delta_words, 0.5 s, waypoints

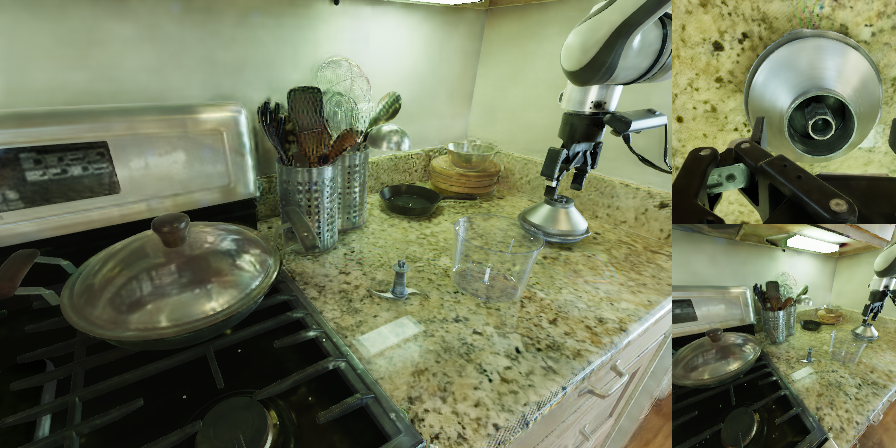R 478 267 671, 1 100 -3, -88 0 -47, 88. Camera 366, 0 45 89, 100 0 0

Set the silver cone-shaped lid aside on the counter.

R down 16 away 5 tipaway 1
